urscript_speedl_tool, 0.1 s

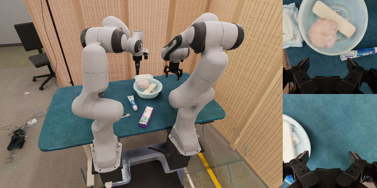R 249 652 1062, 1 100 0, 85 0 -53, 85. L -32 637 1150, -1 100 3, 5 3 -100, 79. Camera 864, 0 61 79, 100 0 0

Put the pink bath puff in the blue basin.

speedl(in_tool([0.000, 0.000, 0.000, 0.00, 0.00, 0.00]), a=5) # right
rq_move(0) # right
speedl(in_tool([0.005, 0.000, 0.006, 0.00, 0.03, -0.03]), a=5) # left
rq_move(1) # left
